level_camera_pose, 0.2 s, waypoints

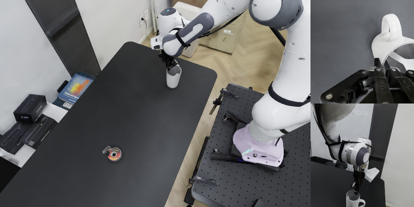R 76 825 732, 6 100 -4, 75 -7 -65, 6. Camera 944, 0 86 51, 100 0 0
R519706433506600496575493435006

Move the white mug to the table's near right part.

R518706436505600497576494436000
